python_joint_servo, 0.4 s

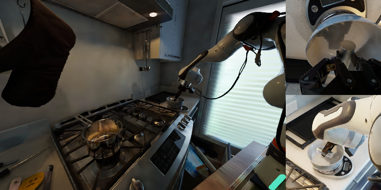R joints -41 36 28 -107 13 152 -66, 688 -140 104, 32 26 -91, -59 81 3, 31. Camera -5 549 426, 87 -41 -29, -43 -90 0
arm.servo_j([-0.712, 0.620, 0.484, -1.859, 0.220, 2.656, -1.156])
arm.gripper.move(0.031)

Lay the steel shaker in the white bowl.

arm.servo_j([-0.713, 0.697, 0.486, -1.875, 0.220, 2.769, -1.193])
arm.gripper.move(0.000)
